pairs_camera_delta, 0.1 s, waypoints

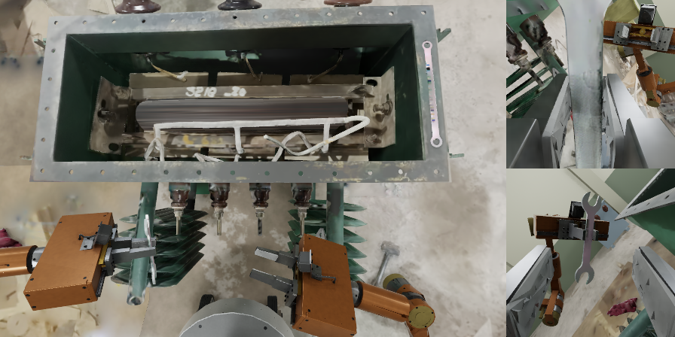R 13 160 462, -95 -31 -2, 17 -56 81, 36. L -183 137 479, 97 -4 25, 24 52 -82, 12. Camera 1404, -5 -7 -100

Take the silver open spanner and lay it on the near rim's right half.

R: position x=-60 y=+20 z=+1 rotation rx=+0.0 ry=-4.5 rz=-1.6 grip=-1 | L: position x=+33 y=-12 z=-31 rotation rx=+3.0 ry=+12.2 rz=+1.8 grip=-12
